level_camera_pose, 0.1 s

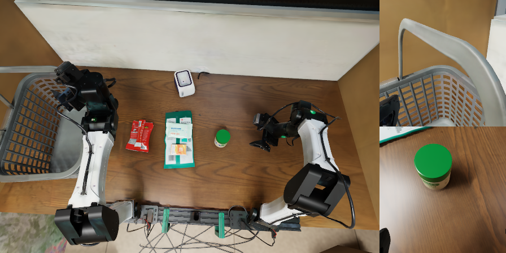R 288 744 294, -62 76 19, 30 0 96, 97. L -385 508 366, -87 8 48, 49 6 87, 80. Camera 908, 2 92 40, 100 -2 0
R572686323438576519530500596097 L404627341413508548549506587080

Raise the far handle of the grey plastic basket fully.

R572686323438577519530500596097 L403629335411509544544501590080
